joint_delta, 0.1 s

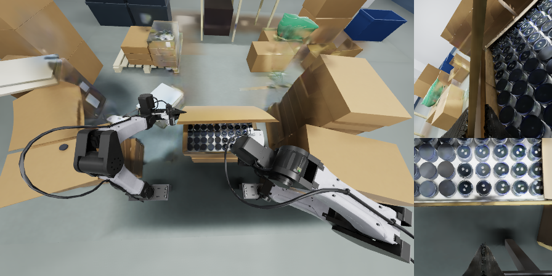R joints 56 68 76 -83 22 54, 168 -168 267, 43 -1 -90, -2 -100 1, 0. L joints -5 110 63 12 74 83, 401 111 194, 13 -98 -15, -67 3 -74, 11. Camera 57 -1 752, 34 -1 -94, -2 -100 1

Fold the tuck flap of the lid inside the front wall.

L511438391592520499494
